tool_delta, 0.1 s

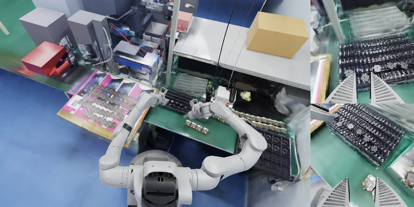R 289 1165 684, -14 91 40, 95 1 31, 58. L 114 1178 853, 34 76 56, 85 1 -53, 29. Camera 1332, 2 82 57, 100 -2 0

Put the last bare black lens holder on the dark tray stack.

R500500500500500500502 L472459469499499500533
